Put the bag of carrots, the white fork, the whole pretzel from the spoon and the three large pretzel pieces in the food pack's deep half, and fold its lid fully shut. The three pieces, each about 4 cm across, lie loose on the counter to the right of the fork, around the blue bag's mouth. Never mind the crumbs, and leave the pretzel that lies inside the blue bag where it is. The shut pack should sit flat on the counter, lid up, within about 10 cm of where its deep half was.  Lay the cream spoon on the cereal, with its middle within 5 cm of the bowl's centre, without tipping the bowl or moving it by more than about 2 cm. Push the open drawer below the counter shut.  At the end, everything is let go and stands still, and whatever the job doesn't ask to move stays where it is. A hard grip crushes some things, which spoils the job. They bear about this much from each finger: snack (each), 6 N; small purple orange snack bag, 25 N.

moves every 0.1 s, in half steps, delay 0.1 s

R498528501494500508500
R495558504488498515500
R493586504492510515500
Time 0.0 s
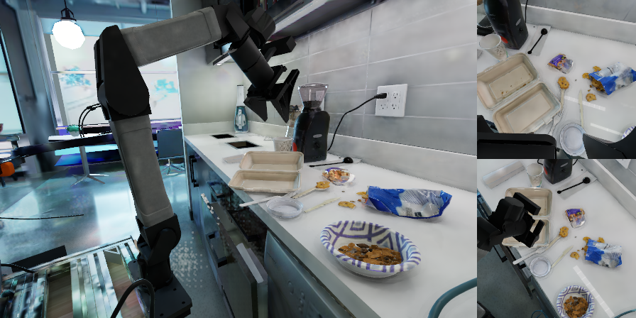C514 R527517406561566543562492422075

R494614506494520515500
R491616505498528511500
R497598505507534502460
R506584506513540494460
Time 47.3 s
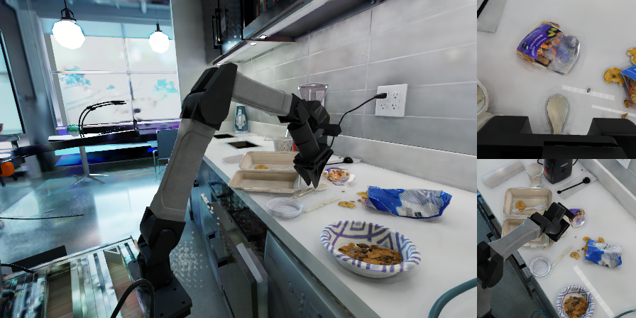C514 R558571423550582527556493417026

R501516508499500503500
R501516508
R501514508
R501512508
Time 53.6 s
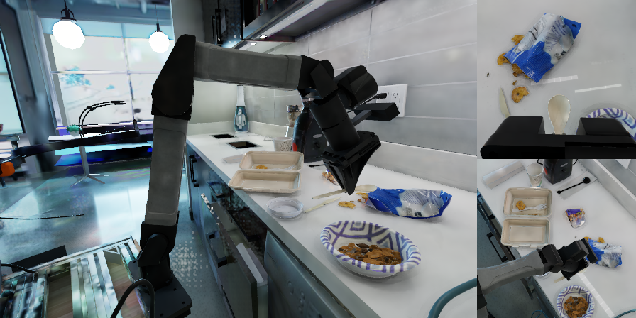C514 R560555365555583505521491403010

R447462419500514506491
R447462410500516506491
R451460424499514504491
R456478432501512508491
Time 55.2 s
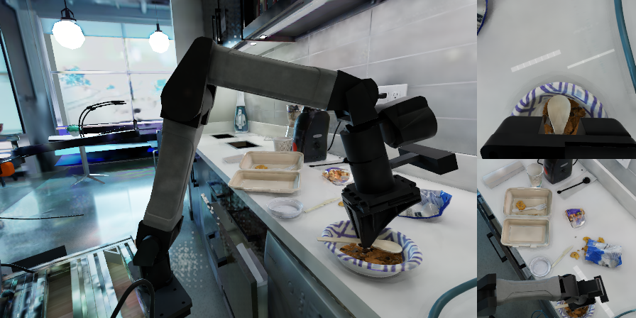C514 R554569341537593496504494400010

R483496493503500508491
R483500493503500508491
R482500491503500508491
R485500492503500508491
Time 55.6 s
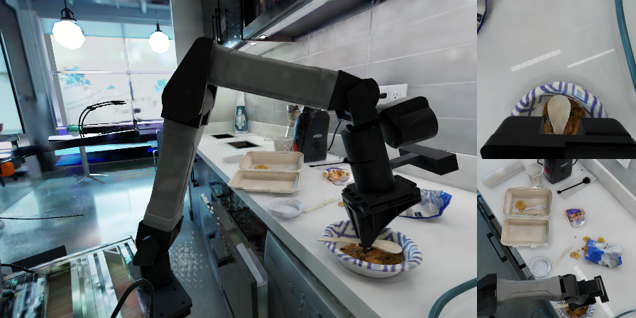C514 R554569341537593496504494400010

R483500493503500508491
R483500493503500508491
R485500492502500506520
R485498492502500506520
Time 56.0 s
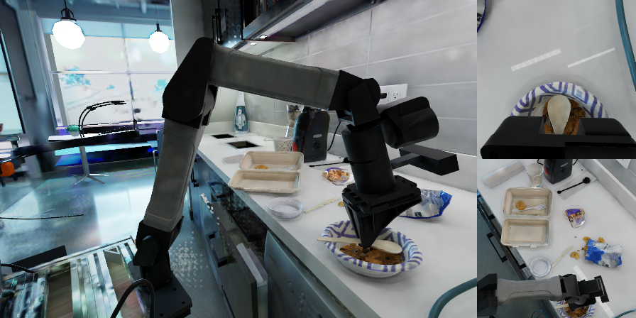C514 R554569341536593496504494400010

R485498492502500506519
R486490496
R485486501
R485486501
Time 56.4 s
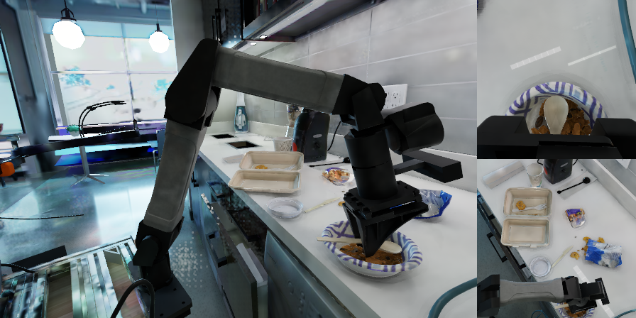C514 R554571340534594497504495400029

R487486500
R492486501
R500484500
R509484501499500492500
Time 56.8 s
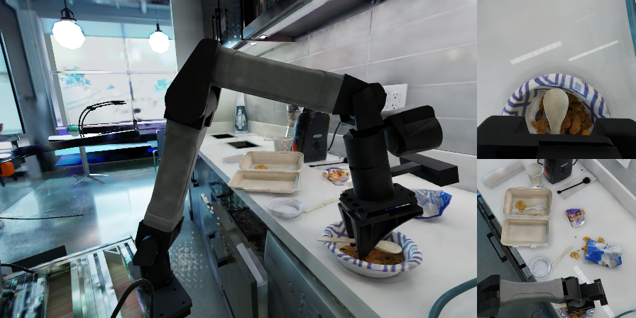C514 R551571340530595498504496400029

R511484501499500492500
R511484501499500492500
R511488501499500492500
R510492499498500494500
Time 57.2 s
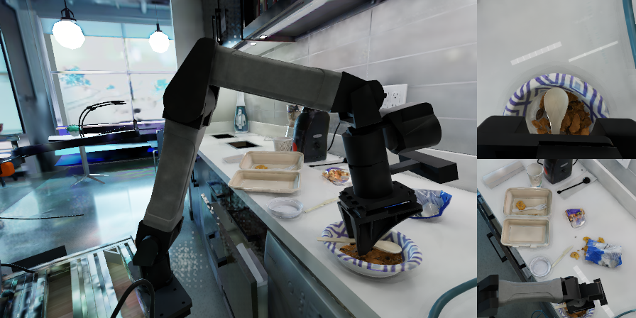C514 R551570340531595497504496400029

R511496501
R508500499
R508500499
R508500499
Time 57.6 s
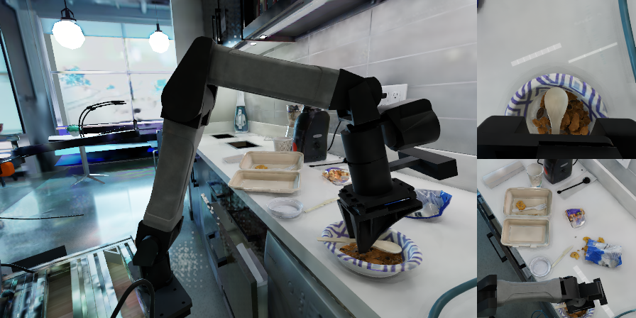C514 R551569340532595497504496400029

R508500499
R506500498
R503500497
hold
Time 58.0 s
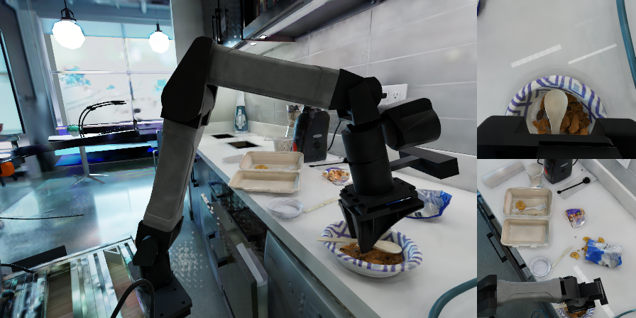C514 R552569340533594497504495400029

hold
R498470501499500490500
R496438499497500480500
R495406510497490467500
R495386523497482459500
R503414547497470465500
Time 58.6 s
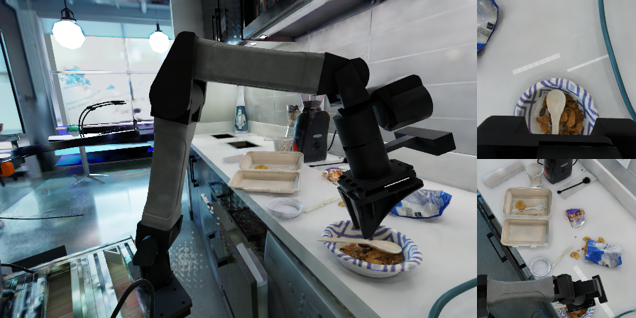C514 R553555340548588496505492400029

R512454574499460477500
R514496571502462493500
R517518575502462499500
R521520575502460499500
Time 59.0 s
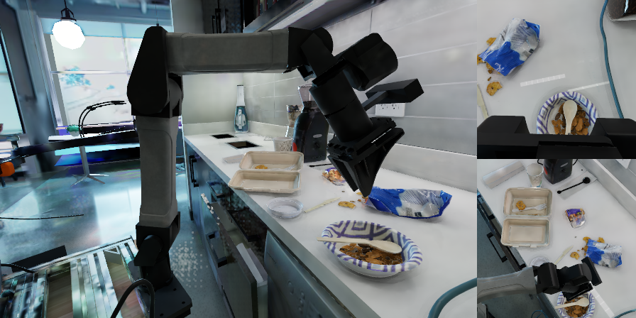C514 R556546350559581504521490403029

R523522568500464500500
R529524579501460497524
R534524583501458497524
R534526577499462498513
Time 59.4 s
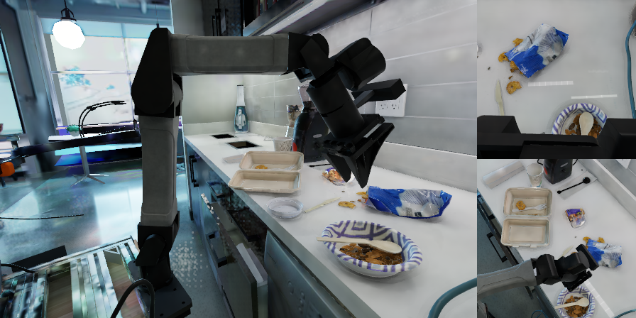C514 R559546362560578514537488408056

R538524582499460498500
R537524585501460496500
R535524579501462496500
R534528583501462497500
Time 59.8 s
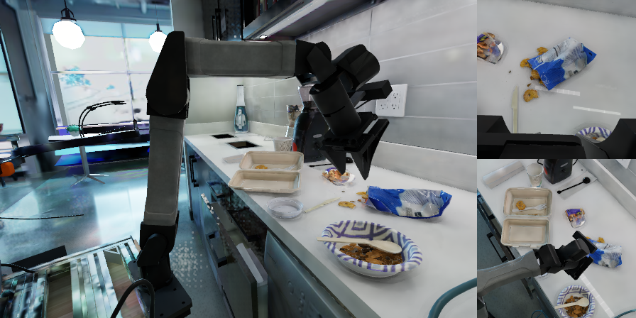C514 R565545375560576525553486416053

R536532587499462498500
R536534587499462498500
R529558579497468505500
R522576566498476511500
